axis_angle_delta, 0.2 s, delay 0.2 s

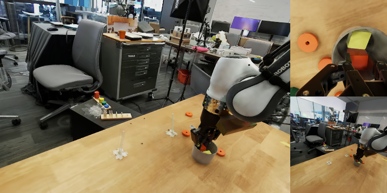R 593 61 39, 0 0 -100, 25 97 0, 33. Camera 383 568 464, 66 -60 -45, -62 -78 13

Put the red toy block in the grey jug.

position: 0.0 0.0 0.0; rotation: -0.62 -0.20 0.76 0.3; gripper: 4.6
